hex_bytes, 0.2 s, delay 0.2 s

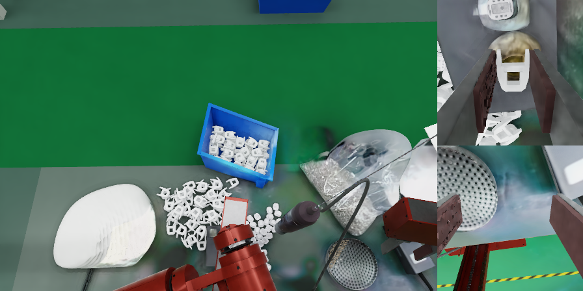R 370 639 29, -5 97 -26, 98 0 -18, 59. L 15 689 34, 0 100 0, -14 0 -99, 21. Camera 739, -1 92 38, 100 1 0

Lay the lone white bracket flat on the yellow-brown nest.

8008008008008008005D58008008007F980A7FDC94
